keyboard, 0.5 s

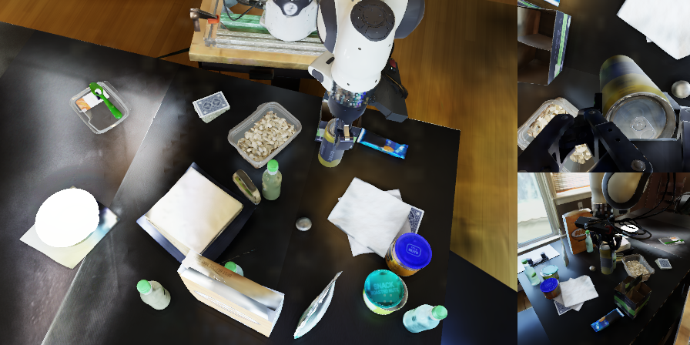R 175 787 486, 1 100 1, -1 1 -100, 57. Camera 1001, 0 89 45, 100 0 0

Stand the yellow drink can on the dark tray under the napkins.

> a71 r28 w12 x40
